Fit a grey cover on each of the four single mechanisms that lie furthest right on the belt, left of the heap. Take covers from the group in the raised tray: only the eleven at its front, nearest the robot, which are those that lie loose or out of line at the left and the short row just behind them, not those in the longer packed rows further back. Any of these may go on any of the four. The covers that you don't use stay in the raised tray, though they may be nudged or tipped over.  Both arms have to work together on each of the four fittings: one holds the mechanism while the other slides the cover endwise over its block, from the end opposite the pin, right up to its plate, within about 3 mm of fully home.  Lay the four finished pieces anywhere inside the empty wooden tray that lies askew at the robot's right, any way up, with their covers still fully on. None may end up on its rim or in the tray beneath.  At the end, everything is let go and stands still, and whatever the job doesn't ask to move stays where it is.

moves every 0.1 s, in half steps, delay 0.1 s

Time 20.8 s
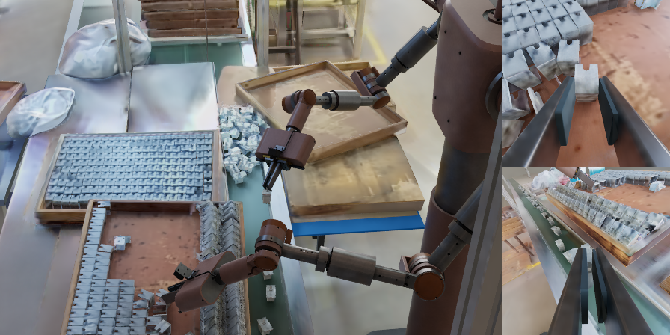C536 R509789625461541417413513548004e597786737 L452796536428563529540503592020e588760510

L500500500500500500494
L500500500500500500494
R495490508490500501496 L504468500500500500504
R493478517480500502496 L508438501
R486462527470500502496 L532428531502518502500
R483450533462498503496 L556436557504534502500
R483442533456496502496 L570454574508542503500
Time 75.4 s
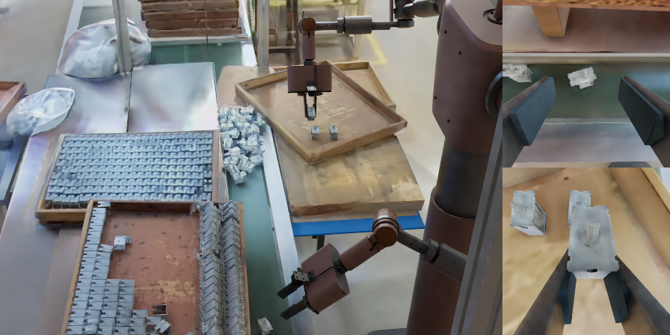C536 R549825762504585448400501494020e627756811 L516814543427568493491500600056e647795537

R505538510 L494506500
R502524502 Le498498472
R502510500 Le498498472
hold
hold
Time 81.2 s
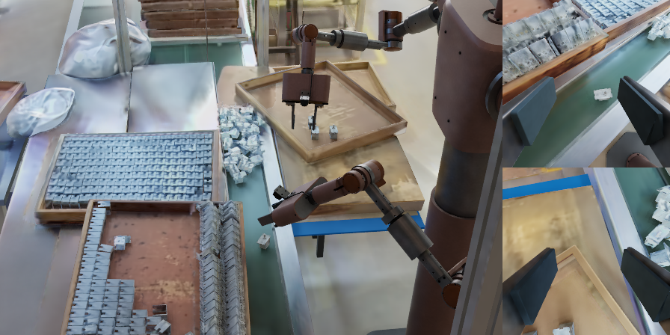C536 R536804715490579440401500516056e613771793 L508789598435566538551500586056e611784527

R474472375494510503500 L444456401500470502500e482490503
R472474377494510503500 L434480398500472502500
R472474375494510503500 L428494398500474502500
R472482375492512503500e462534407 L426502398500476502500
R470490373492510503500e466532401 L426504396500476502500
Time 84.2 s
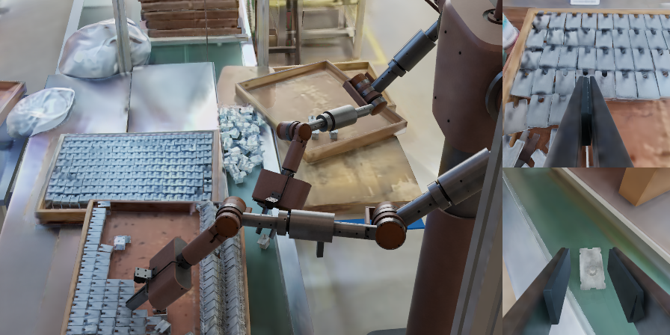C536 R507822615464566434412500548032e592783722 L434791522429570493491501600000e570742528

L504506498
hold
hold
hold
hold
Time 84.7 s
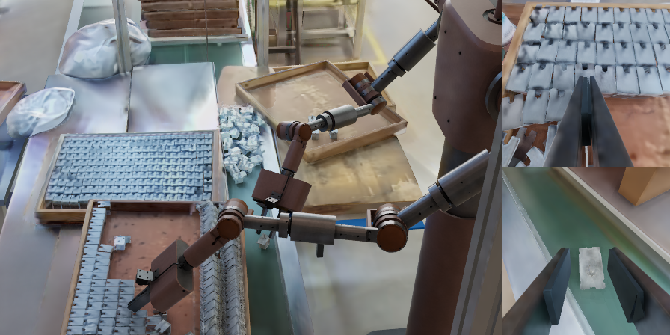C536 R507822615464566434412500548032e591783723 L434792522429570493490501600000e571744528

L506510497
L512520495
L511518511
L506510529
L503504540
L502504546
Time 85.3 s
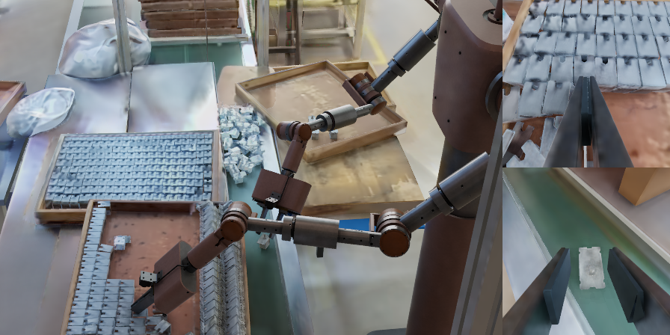C536 R507822615464566434412500548032e591783723 L436793525428569492490501599000e572747529

L502504546
L500502546
L500504544
L503504542
L504504530e498498500
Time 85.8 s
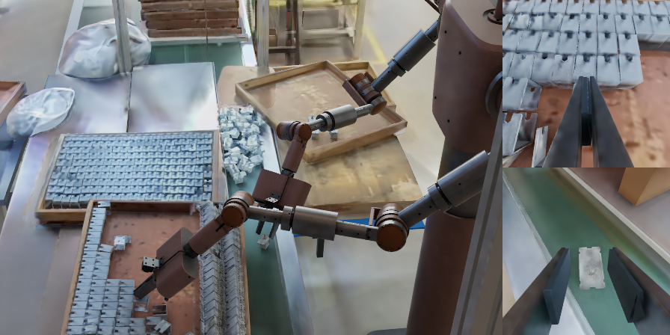C536 R507822615464566434412500548032e591783723 L436794536428569492490501599000e572748533

L502504520e499496492
L511484509498502500540
L520466502500500502540
L550470500499500510540
L580482501499502516518
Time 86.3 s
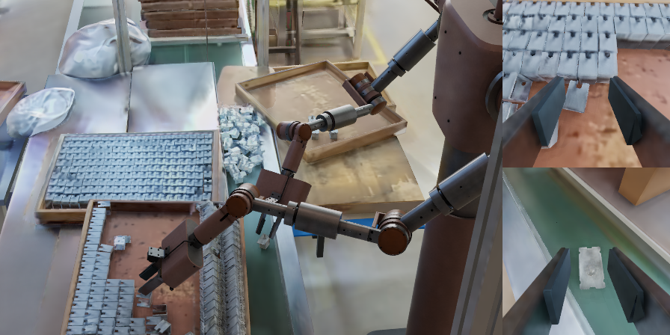C536 R507822615464566434412500548032e591783723 L441789540426567492490500600050e576753531

L570504498499502512505
L542508497499500510500
L514510499
L498510500
L494506500
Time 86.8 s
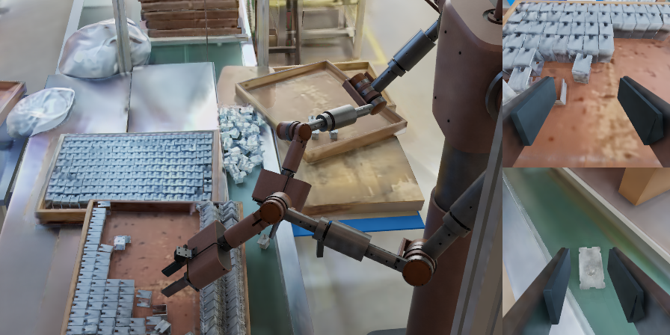C536 R507822615464566434412500548032e591783723 L451791539422562492490501600055e587766526

hold
hold
hold
hold
L476494498498508496460
L450488496499516492460
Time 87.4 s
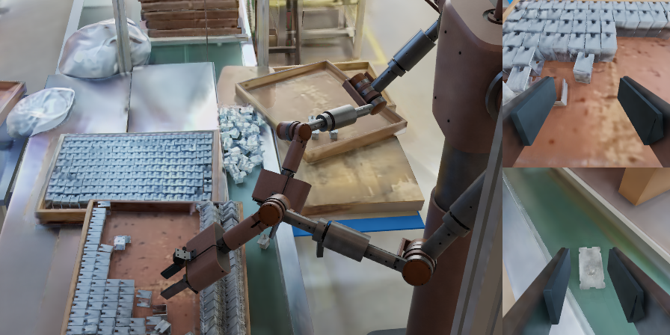C536 R507822615464566434412500548032e591783723 L449791539423563493493502600037e583761526

L426478498499522488463
L414478499499526484480
L440488497501518490500
L472504496502508494500
L499520492
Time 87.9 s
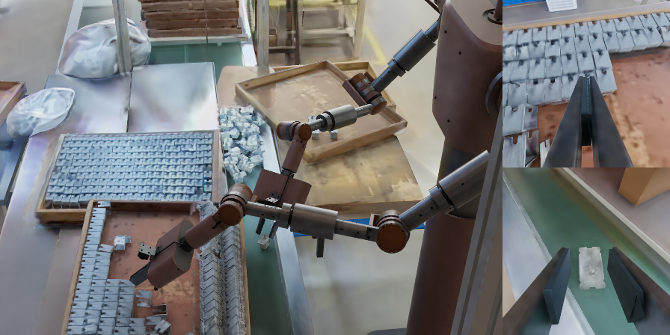C536 R507822615464566434412500548032e591783723 L434789538429570506511503599000e570743526

L509520489
L509512493
L504506498
hold
hold
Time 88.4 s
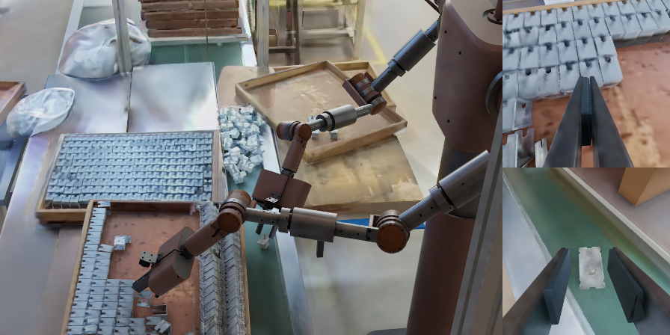C536 R507822615464566434412500548032e591783723 L435791537429570506511502599000e571743525

hold
L506510498
L510520497
L513520509
L516514523
L515508533
L515506537
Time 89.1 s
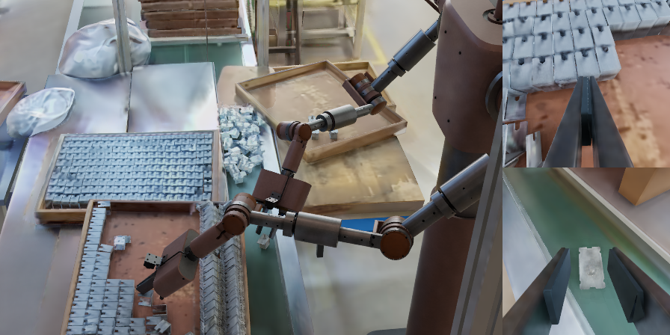C536 R507822615464566434412500548032e591783723 L438794540429570506511502599000e573747525

L513504537
L513504535
L510504525
L507502517
L514484505500500500540
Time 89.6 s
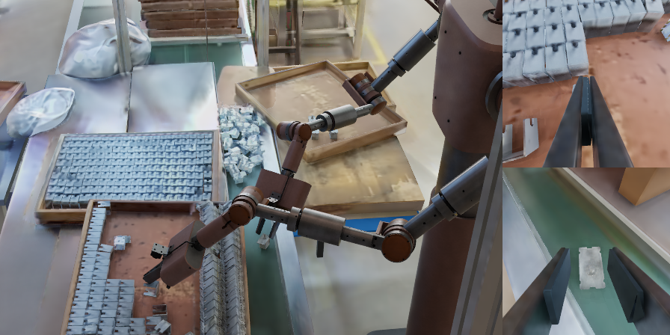C536 R507822615464566434412500548032e591783723 L440794547429570506511502599000e576752526

L520466498502500502540
L549468488501500510540
L576480478501500516518
L566502479501500512505
L541506485501500508500
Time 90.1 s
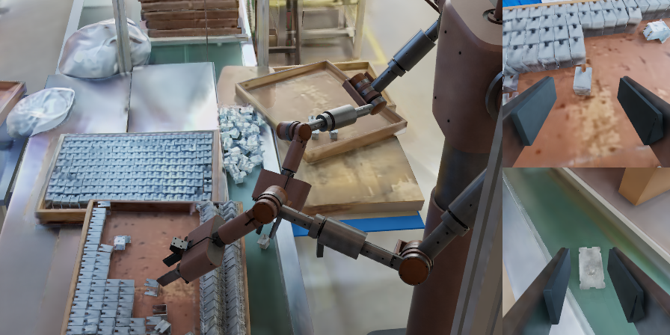C536 R507822615464566434412500548032e591783723 L453789544424564507511501599056e584761520

L515512491
L498510500
L494506502
hold
hold
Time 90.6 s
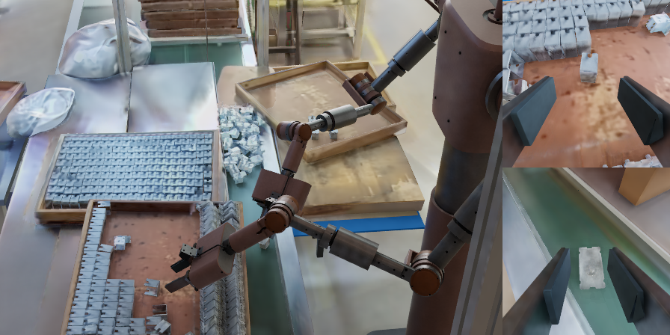C536 R507822615464566434412500548032e591783723 L454791543423563507510501599056e589765518

hold
L484512501500510502478
L468522501500518502478
L465526505502512500491
L467524509
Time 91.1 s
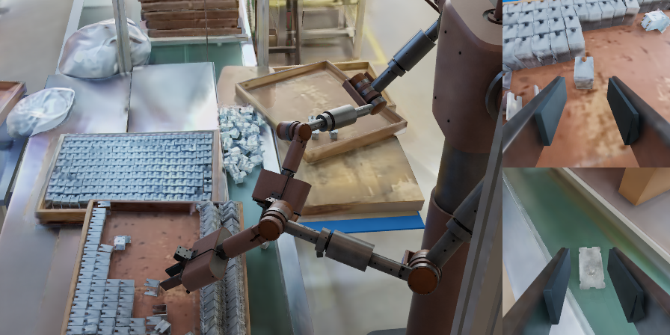C536 R507822615464566434412500548032e591783723 L449794544423562513518502598035e587763517

L477518508
L487510507
L494504502
hold
hold
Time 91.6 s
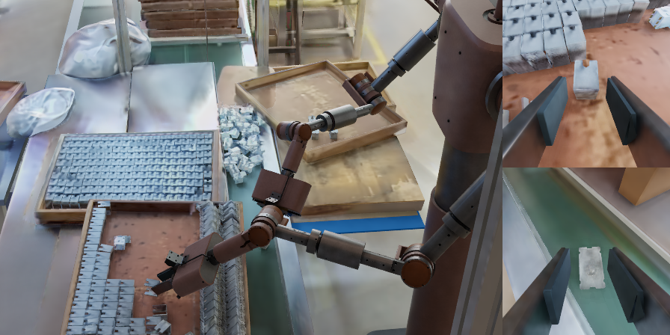C536 R507822615464566434412500548032e591783723 L446797545423562514519501598034e584760519

hold
hold
R500500500500500500468 L500500500500502500480
R500500500500500500468 L500500500500502500480
R500500500500500500487 L500500500500500500492
R500500500500500500495 L500502500500500500494
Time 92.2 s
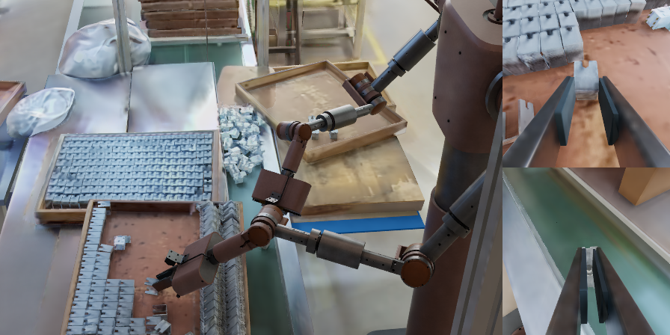C536 R507822615464566434412500548005e591782723 L446797546423562515519501598020e584760519

R500500500500500500495 L500500500500500500494
R500500500500500500495 L500500500500500500494
R502474502 L506472502500500500504
R502446506 L510444501
R509416515492496503495 L530432521502516502500
R516398523482492505495 L553436538504532502500
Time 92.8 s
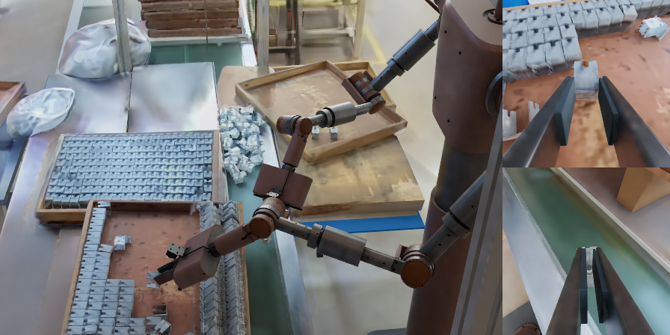C536 R508812616465565432412501547005e591783726 L448787548423562518524501597020e585759515

R515392541469488508495 L566454554506542504500
R510392555459486511495 L569474560506546504500
R497408558455486510495 L571482560508548503500
R490420551455486508495 L571480560508548503500
R485430541455486508495 L569478560508548503500
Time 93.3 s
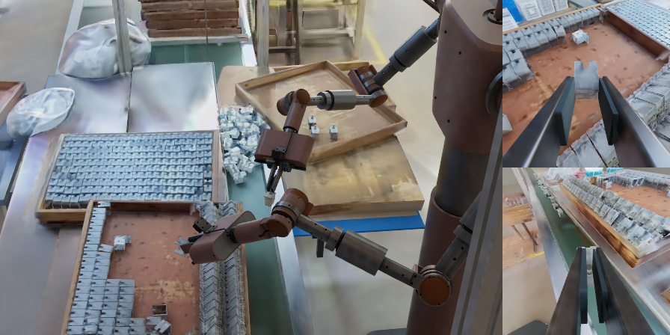C536 R511787627472534411405505532005e595785737 L466780563436557552562499578020e589757503

R481434531453486508495 L567476562508548503500
R478434528453486508495 L568480570508548503500e494496503
R473432530455486508495 L570484582508548503500e488504521
R473432530455484508495 L575492592508548501500
R473434530455484510495 L578496599508548501500
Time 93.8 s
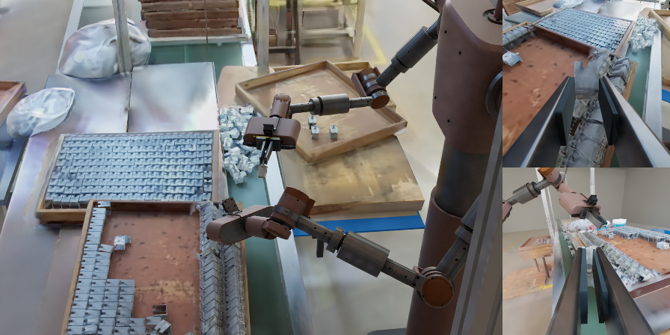C536 R505770635484494402401504516005e595785735 L485776582464552577590499543020e588755502

R480448522461486507495 L576496603508548501500
R485460515468488503495 L576498605508548501500
R504494494484492501495 L568496600506544502500
R520524478498494496495 L563498591506540502500
R520526480502496496495 L540496570510526501500e483508555
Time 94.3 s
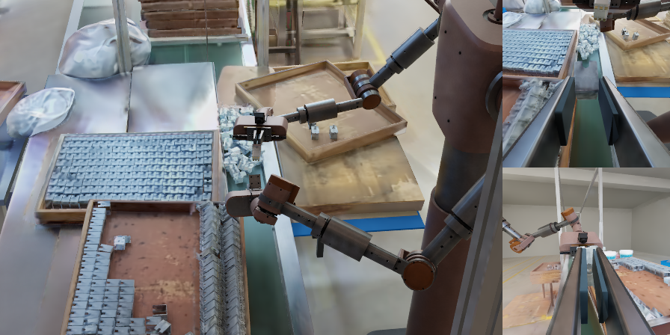C536 R504764636493473404400503507005e588781728 L503775607497547588600501503020e582755513

R511516487 L522494552512512497500e496516546
R504506494 L507494533512502499500
L502496520508500499500
L499498510
hold
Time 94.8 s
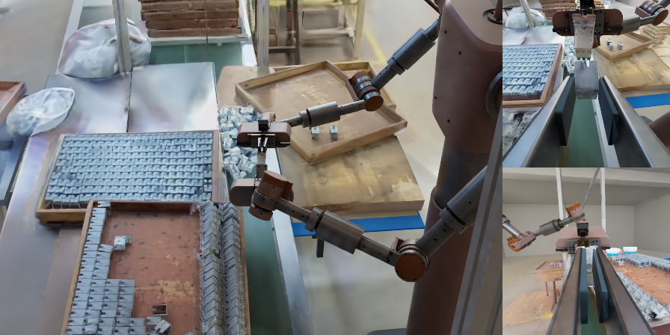C536 R506766635493473404400504506005e590782727 L506774615502540592600499498020e581757521

hold
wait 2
L498492506506504504500
L495484514511508507500
L495486512512506503500
L497492510508504501500
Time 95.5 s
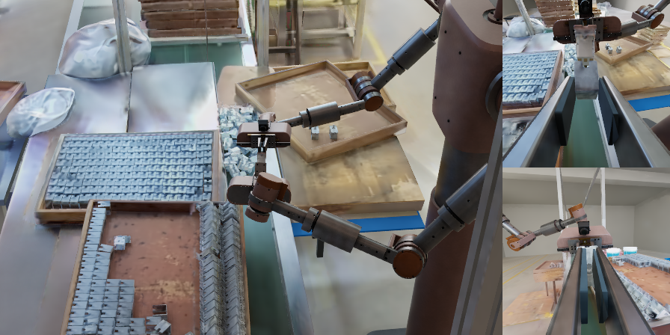C536 R506766635494473404400504506005e590782727 L505772617504534594600503494020e580757523

L499500508506502498500
L501502512
L501506512504498498500
L501508514506500500500
L503504512514500499500
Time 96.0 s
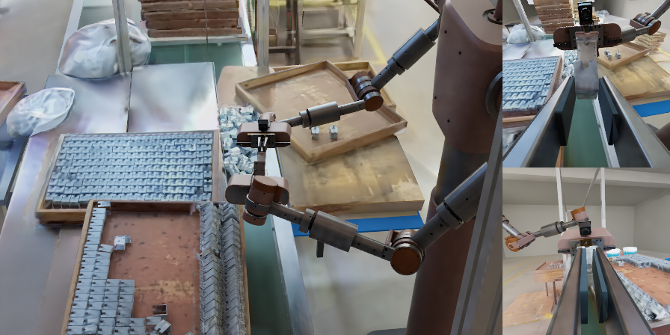C536 R505766635493473404400504506005e590782727 L505773620505530595600504494020e580758526

L503500510522500498500
L503498512522500498500
L503494514518500497500
L501492518510500499500
L501490518
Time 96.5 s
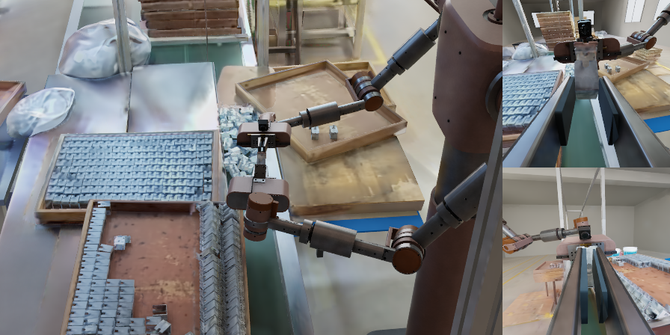C536 R506766635493473404400504506005e590782727 L505772623505515599600504494020e581760530

L501490516
L501492512
L499494508
L500496504e495492492
L502498504e495492492
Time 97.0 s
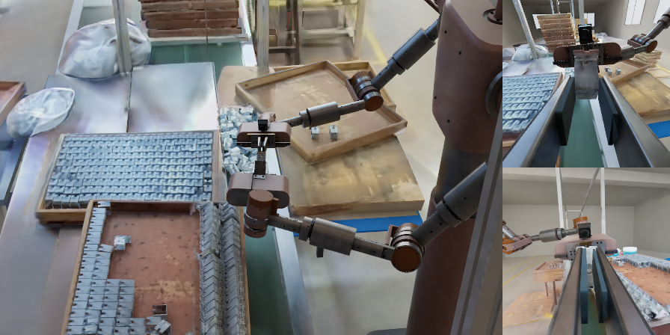C536 R505766635493473404400504506005e590782727 L505771625505515599600503495020e581760531

hold
hold
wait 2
R502504496502498498534
R505508492502498498534
R504506494500500500519
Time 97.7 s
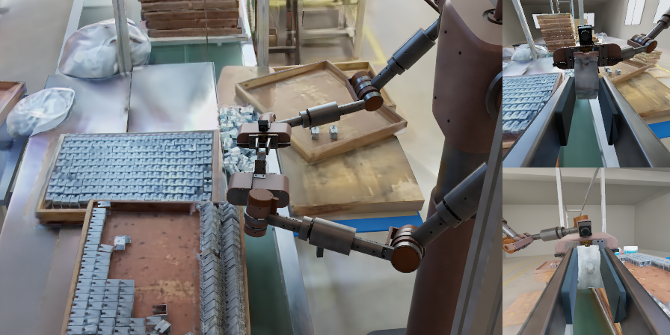C536 R506767634494474404400505505038e589781726 L506770626505515599600503494020e580760530

hold
R499514486500500504500
R496526474500498506500
R494532469500498504500
R494532471500498504500
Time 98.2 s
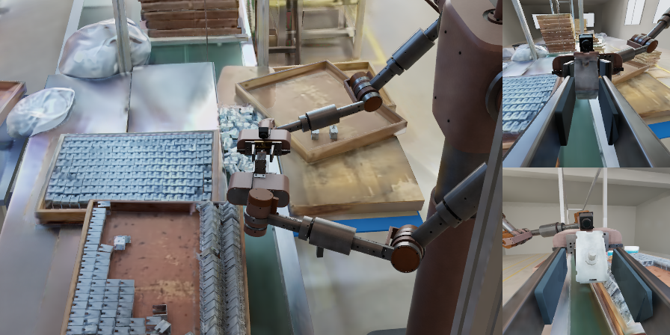C536 R506772630495474404400501505038e588780723 L506770626505515599600503494020e580760530

R498522480
R499512488
R500506494
hold
hold
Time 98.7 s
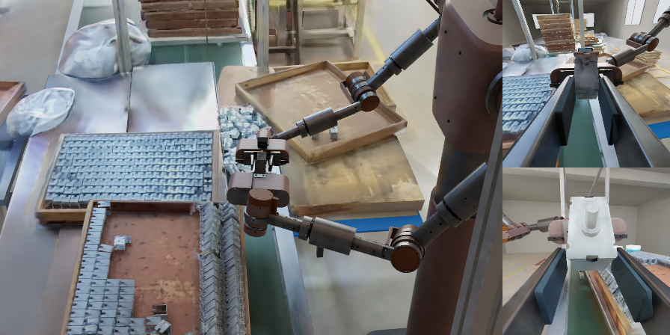C536 R505775627496474404400500504038e585778720 L506770626505515599600503494020e580760530

hold
hold
R500500500500500502462
R500500500500500502462
R500500500500500500480
R500500500500500500480
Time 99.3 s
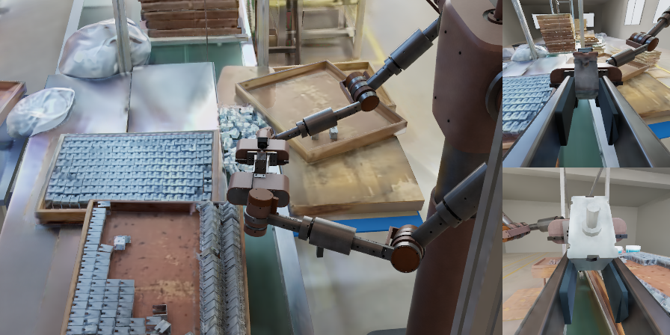C536 R505775627496473404400499504020e585778720 L506770626505515599600503494020e580760530

R500500500500500500480
L500500498498500500514
L500500498498500500512
hold
L498500498
R502508528 L498496478
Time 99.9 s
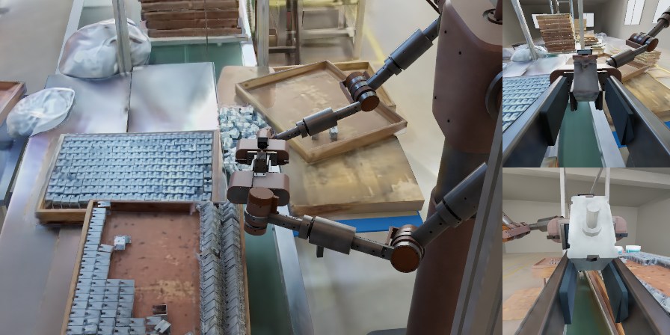C536 R505775627496473404400499504020e586779723 L506770626506515599600503494032e580760529

R503514556 L497492458
R517526588514500499490 L497492440
R532532603524500500490 L496490429
R545534614532500503490 L495492441
R551532615534500503490 L495494457
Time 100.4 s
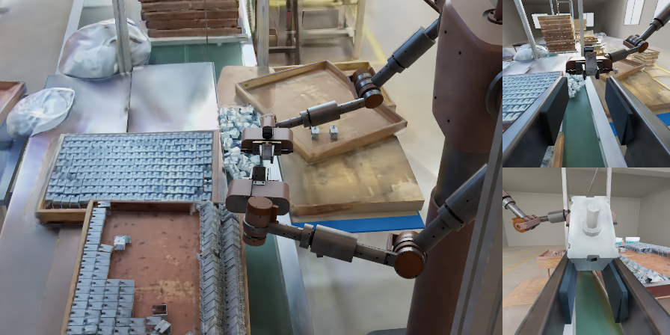C536 R512781647497487401400500503020e593783738 L505768612505515599600503494032e581758524

R555530617534498503490 L498496474
R555530617534498501490 L499498484
R550528619536498503490 L499498492
R548526620534498503490
R548526620534500503490
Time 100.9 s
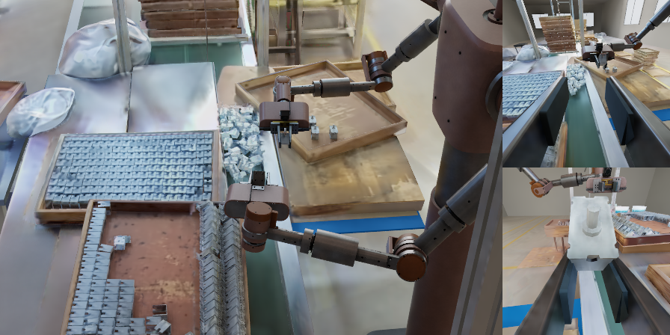C536 R525788676499517402400499500020e605784765 L505767609505515599600503494032e581758521

R550526619536500501490
R553526617536498501490
R551528617534498501490e542470576
R550528619534498501490e545468568
R548526618534498501490
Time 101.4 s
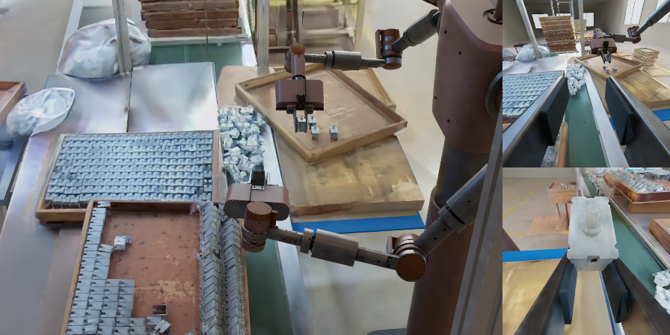C536 R538795706501546411400498498020e616776787 L505767609506515599600503494032e581757521

R548524618534498501490
R550526619536500501490
R553526617536500501490
R553526617534498501490
R550526619534498499490e548450550
